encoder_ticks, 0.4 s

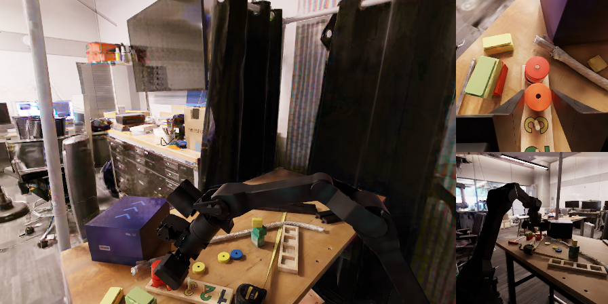R joints 14 121 104 -37 -2 -3, 529 143 70, 55 18 -81, 31 -95 0, 33. Camera 158 447 480, 54 -80 -25, -83 -56 -1
2213,3430,3228,1630,2024,2018,33

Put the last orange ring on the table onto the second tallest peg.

2212,3431,3219,1640,2022,2017,30
